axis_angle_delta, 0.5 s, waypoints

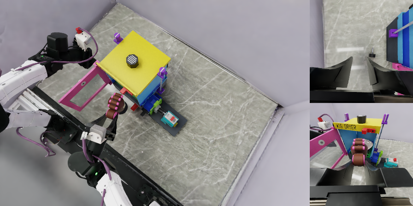R 194 57 231, 96 28 0, 28 -96 -2, 34. L 369 360 123, 76 -8 -64, -10 -100 0, 50. Camera 201 -149 883, 20 15 -97, 58 -81 0

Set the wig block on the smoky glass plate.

right position: 3.5 1.2 -0.2; rotation: -0.33 -0.04 -0.94 2.6; gripper: 2.1
left position: 0.0 0.0 0.0; rotation: -0.56 0.83 -0.02 0.1; gripper: 5.0
